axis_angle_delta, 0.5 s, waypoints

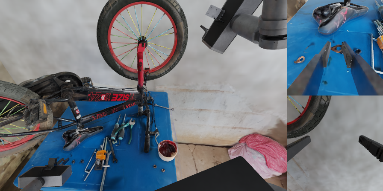R 583 -424 681, 94 -33 0, -12 -32 94, 92. L 581 244 66, 76 -22 -62, -28 -96 -1, 21. Base. Head -19 38. Camera 135 -19 748, 74 -26 -62, -32 -95 0

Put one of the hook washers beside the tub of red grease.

right position: 0.0 0.0 0.0; rotation: 0.09 0.89 -0.45 0.1; gripper: 9.2
left position: -5.7 -18.4 1.7; rotation: 0.00 0.01 -1.00 22.8; gripper: 1.7
base: 0.0 0.0 0.0
